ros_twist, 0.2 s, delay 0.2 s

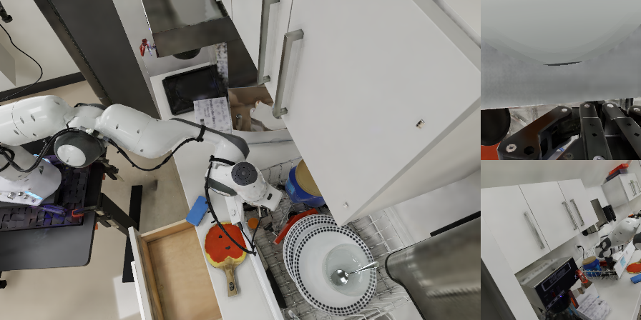R 819 -149 25, 21 4 -98, -19 98 0, 5. Camera 706 -511 1120, 4 45 -89, 100 -8 0

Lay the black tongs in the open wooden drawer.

twist: {linear: {x: 0.001, y: -0.004, z: 0.245}, angular: {x: 0.02, y: -0.16, z: 0.00}}
gripper: {position: 0.000}
